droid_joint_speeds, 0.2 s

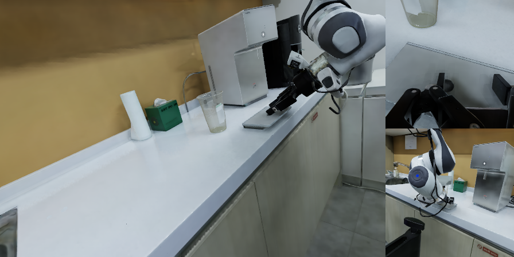R joints -19 11 -12 -144 116 135 25, 516 -181 32, 81 25 -53, 31 -95 3, 62. Camera 193 442 254, 74 -59 -31, -67 -70 -26

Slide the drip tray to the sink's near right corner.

[-0.03, -0.16, -0.04, -0.02, 0.09, -0.16, -0.10, 0.26]
